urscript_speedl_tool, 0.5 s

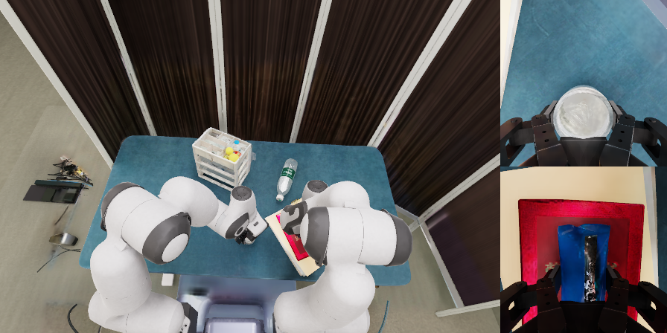R 264 1186 435, 4 99 -15, -91 -2 -41, 48. L 21 1185 416, 9 99 -11, -72 -1 -69, 54. Camera 1229, 2 84 54, 100 -2 0

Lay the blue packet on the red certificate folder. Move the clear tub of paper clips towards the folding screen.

speedl(in_tool([0.000, 0.000, 0.005, 0.00, 0.00, 0.00]), a=5) # right
rq_move(101) # right
speedl(in_tool([0.010, 0.028, 0.056, -0.01, 0.00, 0.07]), a=5) # left
rq_move(212) # left
